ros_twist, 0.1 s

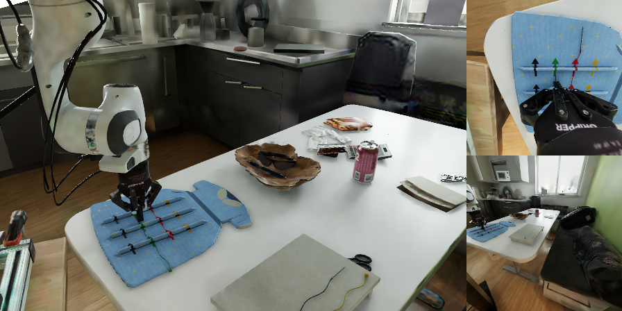R 322 293 25, 0 0 -100, 98 19 0, 5. Camera 277 -510 572, 32 84 -44, 93 -36 0

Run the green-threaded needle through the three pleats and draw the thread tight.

twist: {linear: {x: 0.000, y: 0.000, z: 0.000}, angular: {x: 0.00, y: 0.00, z: 0.00}}
gripper: {position: 0.005}
